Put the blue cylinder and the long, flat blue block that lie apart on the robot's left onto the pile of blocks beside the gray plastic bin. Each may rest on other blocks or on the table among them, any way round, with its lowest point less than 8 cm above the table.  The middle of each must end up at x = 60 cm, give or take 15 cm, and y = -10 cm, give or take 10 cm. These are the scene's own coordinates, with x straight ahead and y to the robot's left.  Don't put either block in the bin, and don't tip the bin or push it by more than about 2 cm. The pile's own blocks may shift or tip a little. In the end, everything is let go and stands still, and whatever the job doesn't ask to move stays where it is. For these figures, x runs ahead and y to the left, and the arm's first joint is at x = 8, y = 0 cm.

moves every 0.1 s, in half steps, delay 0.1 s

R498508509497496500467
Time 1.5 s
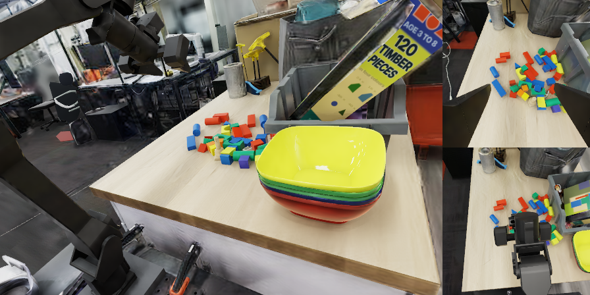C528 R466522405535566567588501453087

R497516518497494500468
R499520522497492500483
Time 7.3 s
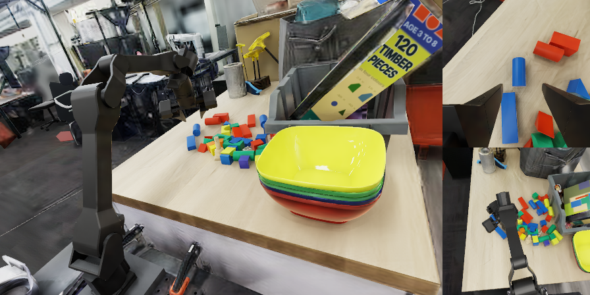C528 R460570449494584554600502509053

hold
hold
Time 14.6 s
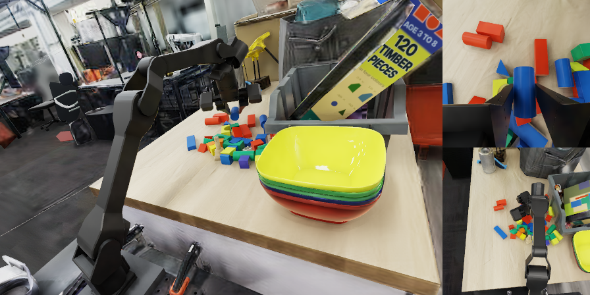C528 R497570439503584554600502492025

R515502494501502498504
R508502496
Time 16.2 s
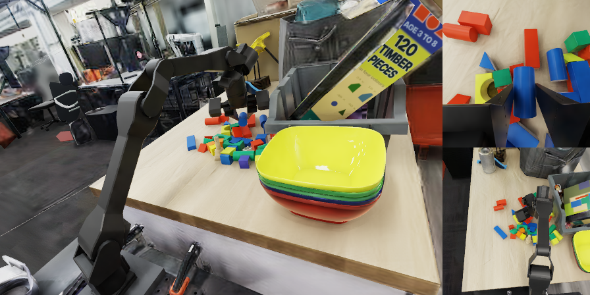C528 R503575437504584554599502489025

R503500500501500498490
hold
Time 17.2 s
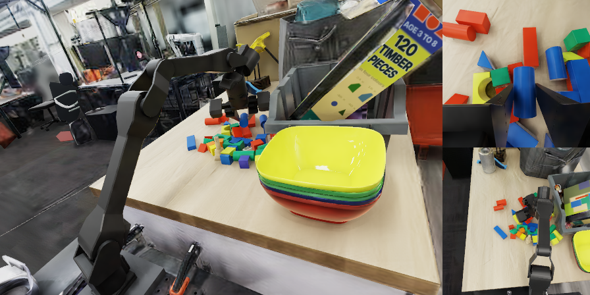C528 R503576436504584554599502488024

R500510500
R500508500
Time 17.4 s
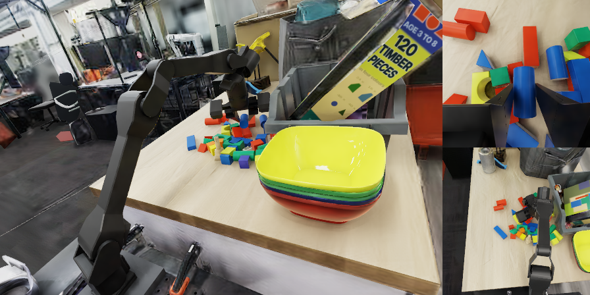C528 R503577436504584554599502488025

R500510500500500500490
R498508499
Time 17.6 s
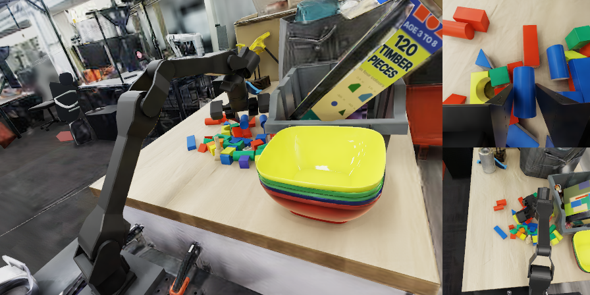C528 R503577436504584554599502488025

R498510499500500500504
R500508500
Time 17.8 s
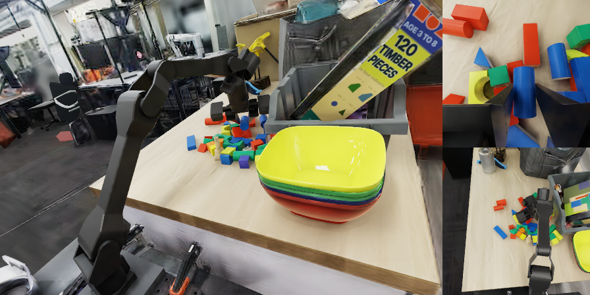C528 R503578436504584554599502488025

R500510500
R500508500500500500490
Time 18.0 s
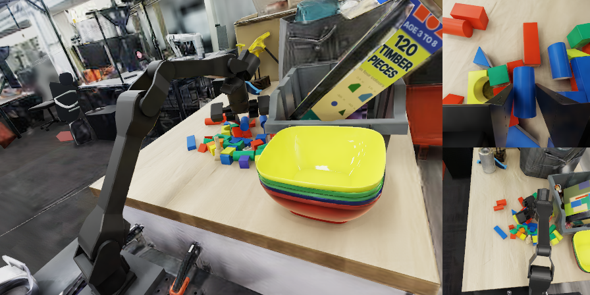C528 R503579436505584554599502488025

R498510499
R498508499
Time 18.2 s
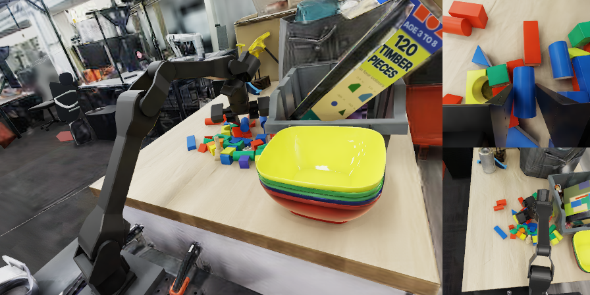C528 R503580436505584554599502488025

R500508500500500500504
R500508500
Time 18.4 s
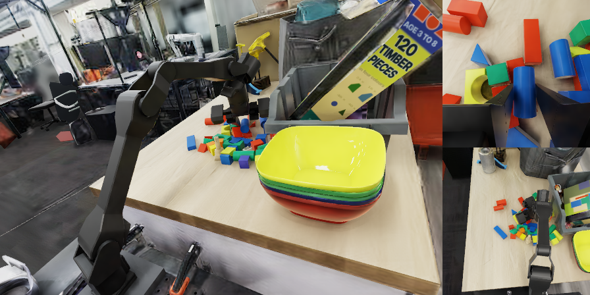C528 R503581436505584554599502488024

R500508500
R498510499
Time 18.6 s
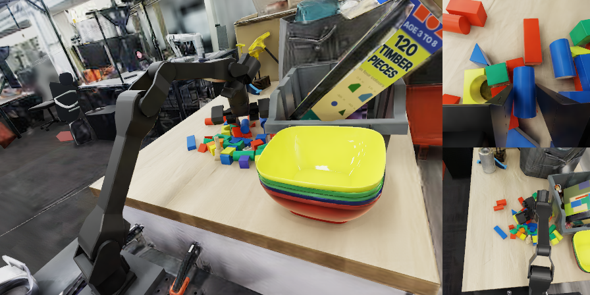C528 R503581436505584555599502488025

R500500500500500500490
hold
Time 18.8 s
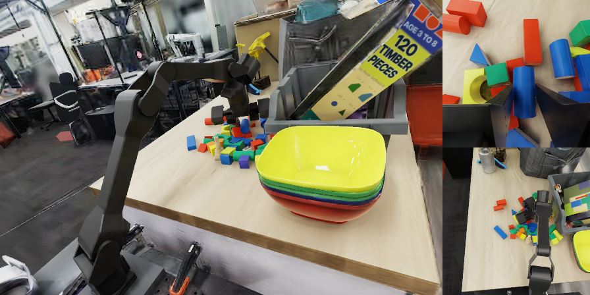C528 R503581436505583555599502488025

R500502500500500500504
hold
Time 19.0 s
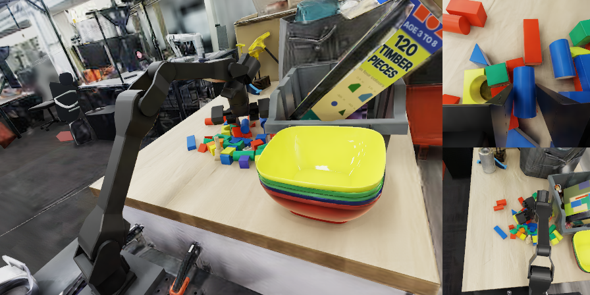C528 R503581436505583555599502488025

R500502500500500500516
R500502500500500500516
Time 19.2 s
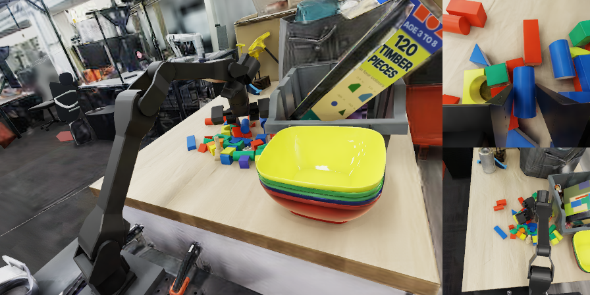C528 R503581436505583555599501488027

R500502500499500502511
hold
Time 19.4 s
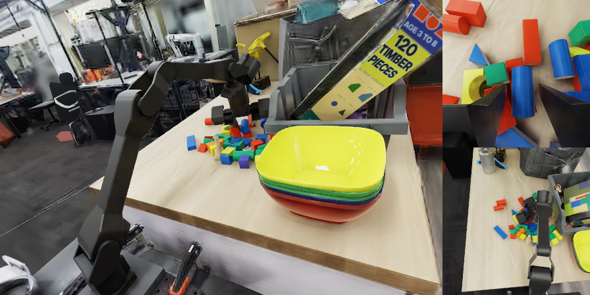C528 R503581436505583555599501488042

hold
hold
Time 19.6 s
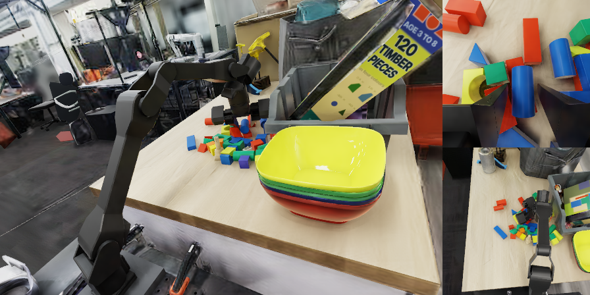C528 R503581436505584555599502488040

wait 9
R498474499
R496448499
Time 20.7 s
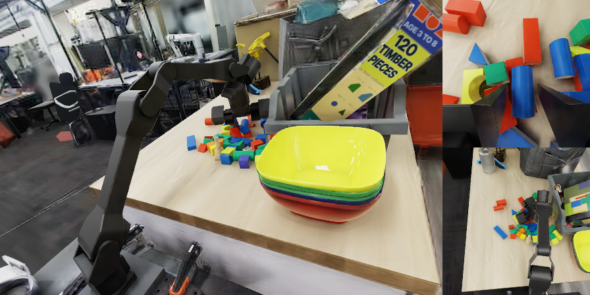C528 R503581436505584555599502488040

R471430488497494498514
R446428482494488498514
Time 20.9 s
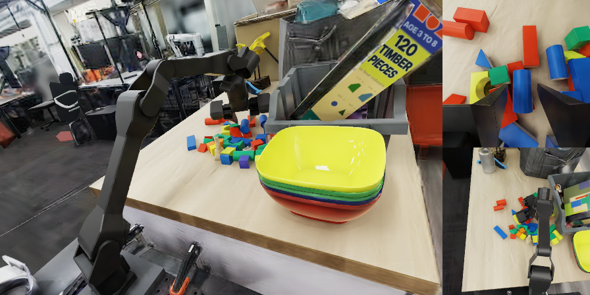C528 R502575436505584554599502488044

R448456486493490500505
R463482492496494499500
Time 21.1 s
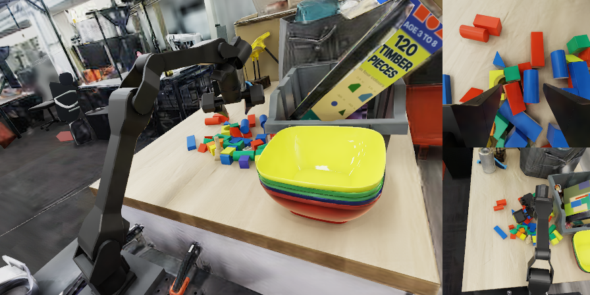C528 R497568434502585553600501493055

R472500494496496499500
R472502494494496501500
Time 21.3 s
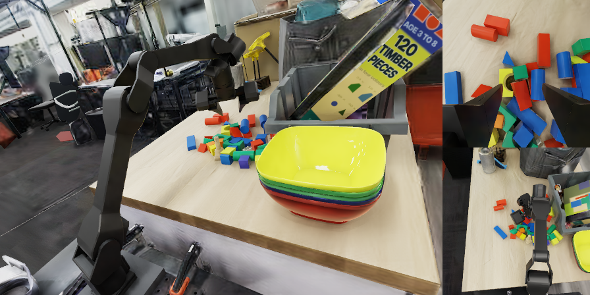C528 R493567434502586551600501495054

R471496496496494499500
R469496494496494499500
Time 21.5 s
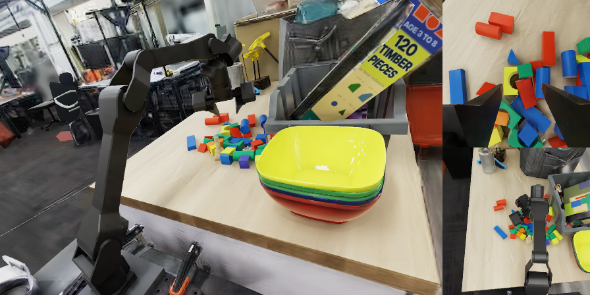C528 R491567433501586550600501496054

R471500496497496500500
R480500497
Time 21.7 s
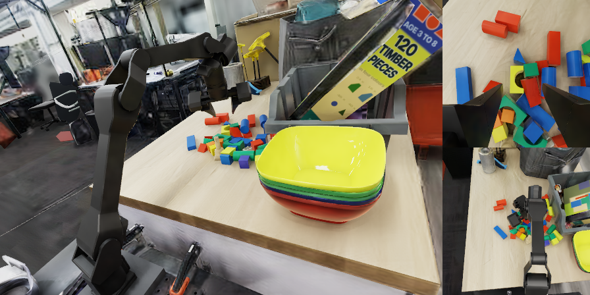C528 R487566433500587549600501498054

R480500497497496500500
R475500496496496499500
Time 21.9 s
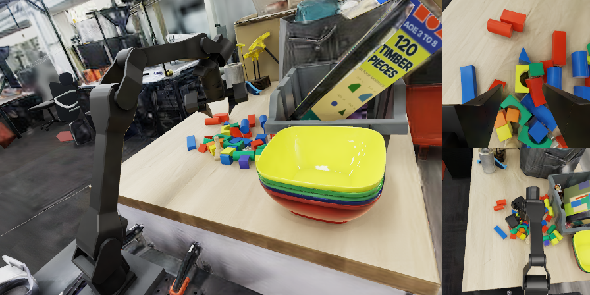C528 R485566433499587549600501500054

R471500496496494499500
R470500497496494499500
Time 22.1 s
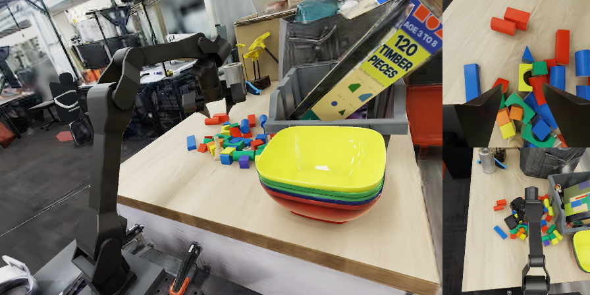C528 R483566433498588547600501501054

R470502497496494499500
R470502497
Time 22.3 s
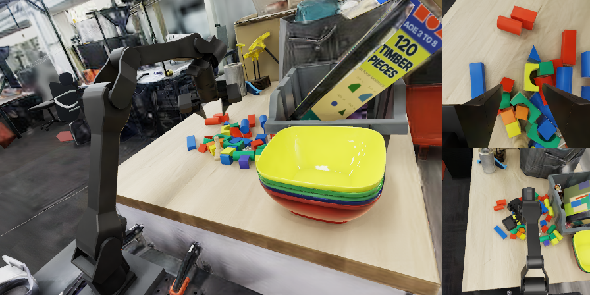C528 R480566432498589546600501503054

R471502496497496500500
R480500497
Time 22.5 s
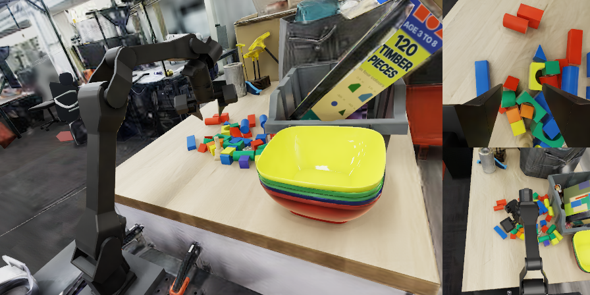C528 R477566432497589545600501505054

R481502496497496500500
R476504495496496499500
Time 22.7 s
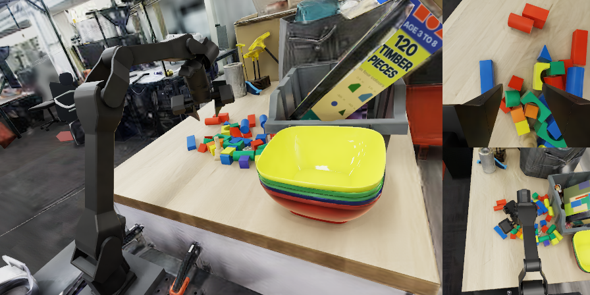C528 R475566432496589545600501506054

R471504496496496499500
R471504496496496499500
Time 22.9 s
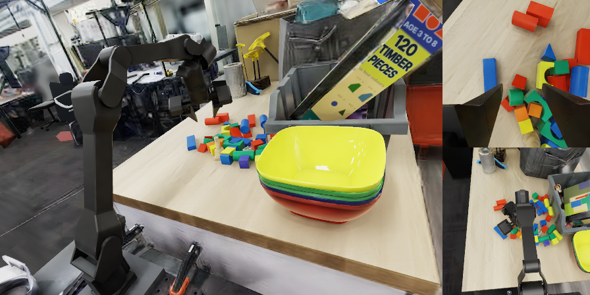C528 R472567431496590543600501508054

R472504497497496500500
R475504496497496500500
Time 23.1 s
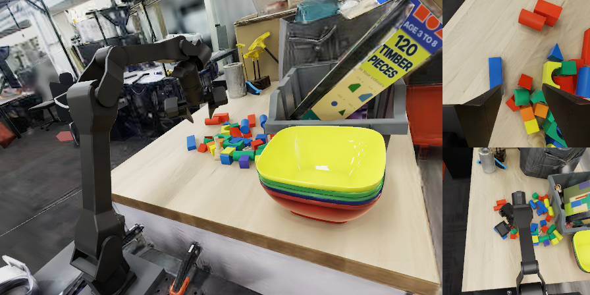C528 R469567431495591542600501509054

R478504496497496500500
R481502496497496498500
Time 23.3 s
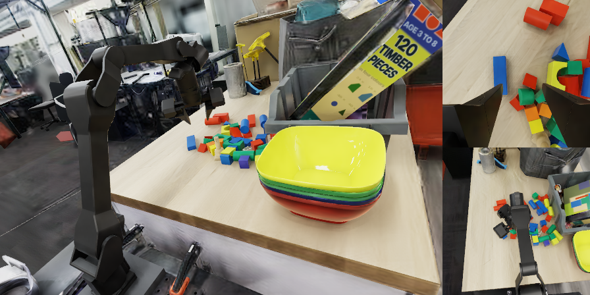C528 R466567431494591541599501511054

R487502498
R487504498498498499500
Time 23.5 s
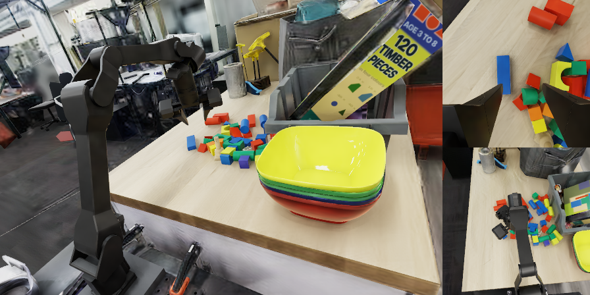C528 R465567431494591540599501512054

R487504498
R487504498497498500500
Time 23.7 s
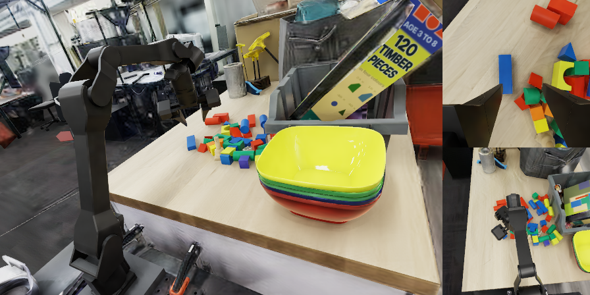C528 R463568430494592540599500513054

R488502499
R490502497
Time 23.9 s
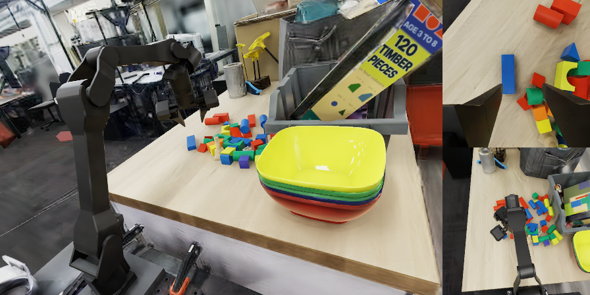C528 R462568430494592539599501513054

R490504497499498502500
R491504498
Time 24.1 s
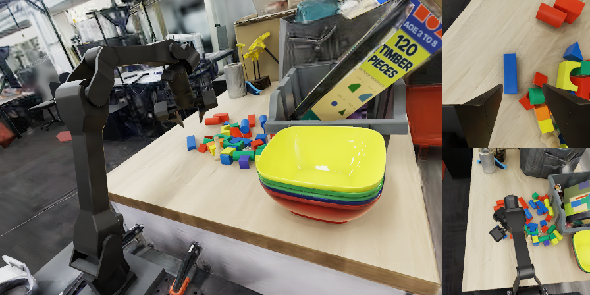C528 R461568430494592539599501514054

R493502500498498499500
R491504498
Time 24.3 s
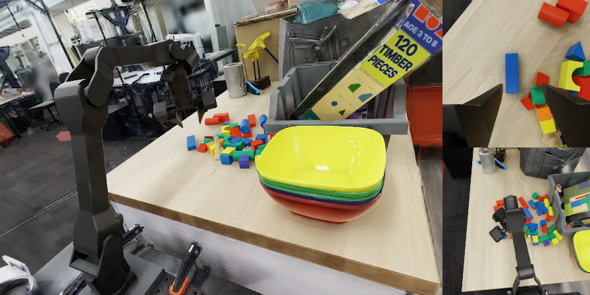C528 R460568430493592539599502514054

R491502498
R492502497500498500500
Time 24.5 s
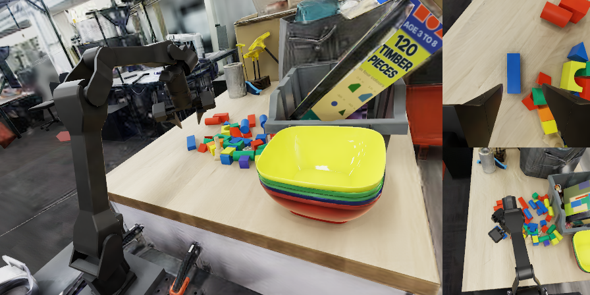C528 R459569430493592538599501515054

R492502497
R492502497
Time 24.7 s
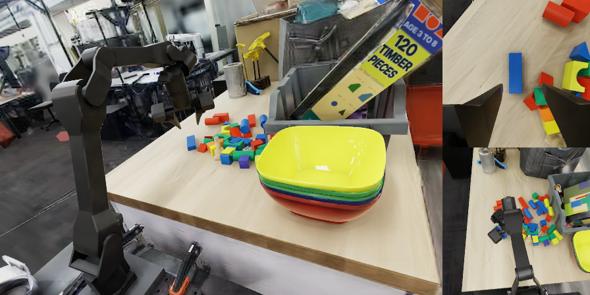C528 R458569429493592538599501515054

R494502498497498500500
R493502500
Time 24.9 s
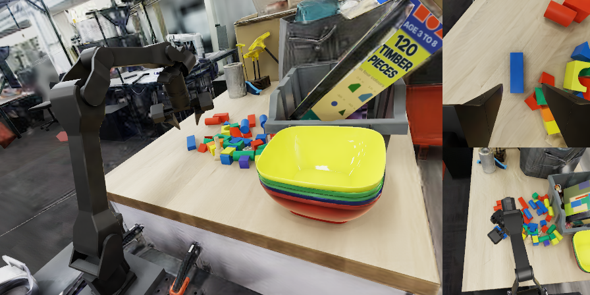C528 R458569429493592538599501516054

R493502500
R494502498
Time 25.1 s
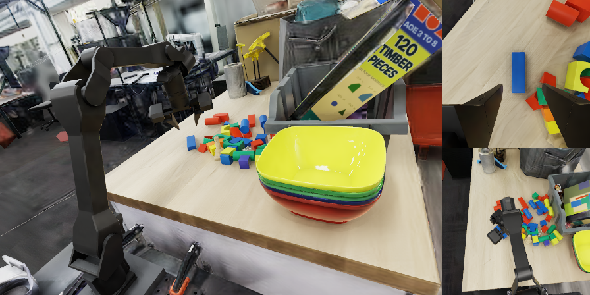C528 R457569429492593537599502516054

hold
hold
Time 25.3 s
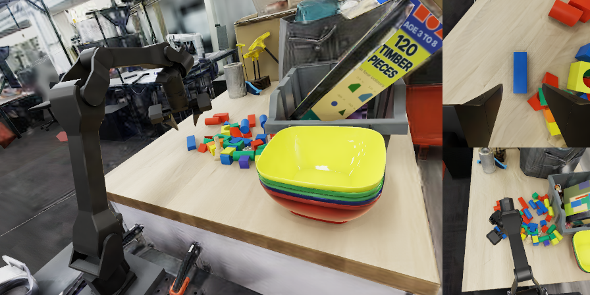C528 R456569429492593537599502517054

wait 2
R499512504
R500522510
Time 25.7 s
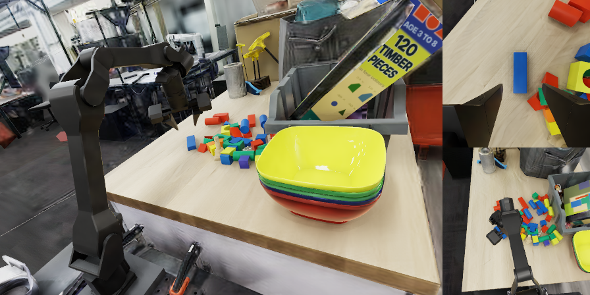C528 R456570429492593537599501517054

R499530512
R499528512
